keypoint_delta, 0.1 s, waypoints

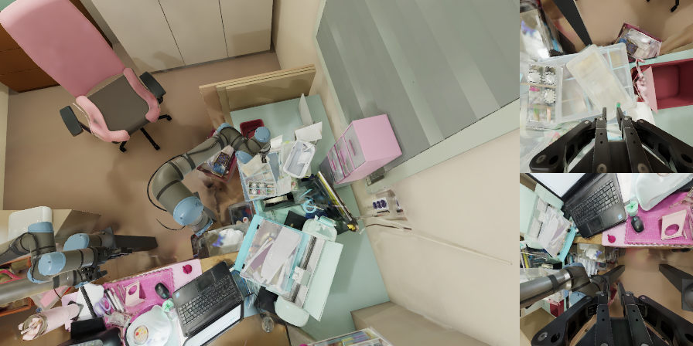R -604 1200 -41, 42 91 8, -86 42 -29, 22. L 24 1370 488, 0 100 0, -10 0 99, 23. Camera 1547, 0 96 27, 100 -1 0

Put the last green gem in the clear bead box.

R500501500496501500504498502 L501500516506500496496500505
